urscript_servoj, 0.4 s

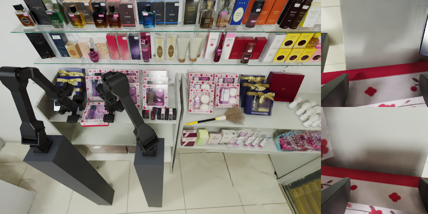R joints 42 129 64 -10 -2 129, 299 22 41, 17 21 -96, -98 -4 -19, 59. L joints -4 115 38 0 11 -97, 293 208 40, 20 -20 -96, 98 5 19, 60. Camera -341 -323 906, 63 2 -78, 3 -100 0
servoj([0.7363, 2.2428, 1.1257, -0.1798, -0.0415, 2.2529]) # right
rq_move(79) # right
servoj([-0.0644, 2.0085, 0.6596, -0.0027, 0.1859, -1.6865]) # left
rq_move(77) # left

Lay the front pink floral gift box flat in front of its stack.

servoj([0.7295, 2.2279, 1.1101, -0.1788, -0.0419, 2.2381]) # right
rq_move(77) # right
servoj([-0.0486, 2.0046, 0.6591, -0.0119, 0.1845, -1.6681]) # left
rq_move(75) # left
